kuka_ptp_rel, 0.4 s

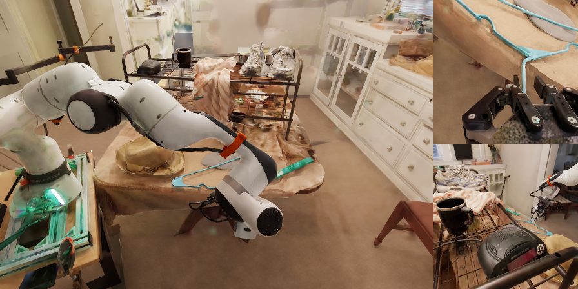R joints -34 64 -13 -67 54 93 12, 585 -288 10, 17 77 -62, 94 7 34, 32. Camera 270 -804 675, 35 74 -57, 91 -42 0

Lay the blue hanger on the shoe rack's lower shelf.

PTP_REL {A1 0.45, A2 -0.29, A3 0.33, A4 -1.37, A5 0.42, A6 1.38, A7 -0.70}
GRIP(32.3)
